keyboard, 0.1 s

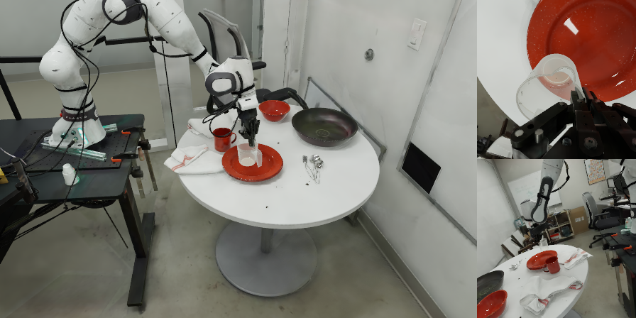R 58 770 1124, 16 97 -20, 55 8 83, 5. Camera 911, 0 60 80, 100 0 0

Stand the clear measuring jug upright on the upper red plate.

> d4 f8 w12 x5
